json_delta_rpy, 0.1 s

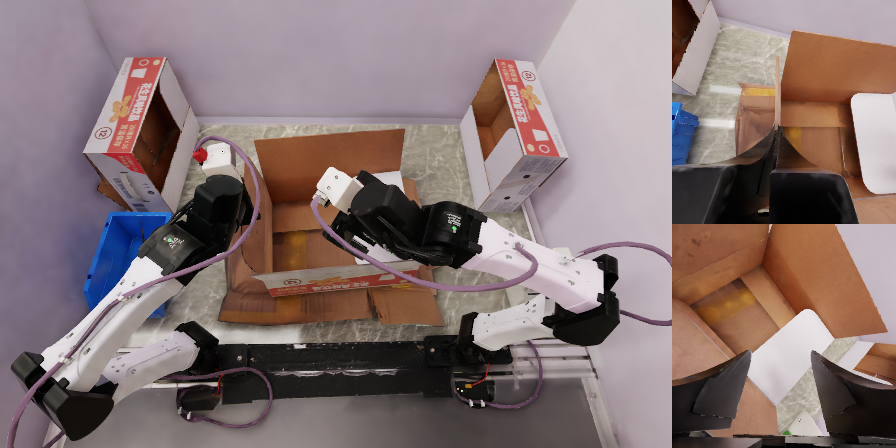R 198 -35 309, 70 44 -57, 71 -55 44, 83. L 265 185 279, 90 -7 -42, 2 -98 21, 2. Camera -191 45 943, 50 -6 -86, -5 -100 4

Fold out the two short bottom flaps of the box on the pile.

{"right": {"position": {"x": 7.9, "y": 0.2, "z": -6.9}, "rotation": {"roll": -0.9, "pitch": -0.5, "yaw": -4.0}, "grip": 1.00}, "left": {"grip": 0.00}}
